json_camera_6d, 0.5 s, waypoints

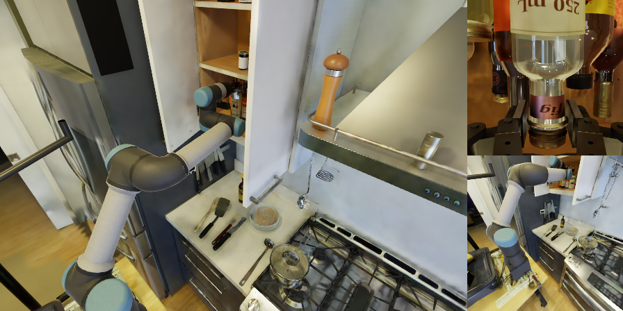R 14 -352 1176, 50 -40 77, -87 -29 41, 30. Camera 1154, 0 -81 -58
{"arm": {"position": [0.014, -0.352, 1.176], "rotation": [-0.063, 0.869, 0.490, -0.865, -0.292, 0.408], "gripper": 0.030}}

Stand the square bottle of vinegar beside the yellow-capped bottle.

{"arm": {"position": [-0.093, -0.272, 1.043], "rotation": [-0.068, 0.867, 0.494, -0.860, -0.302, 0.411], "gripper": 0.000}}
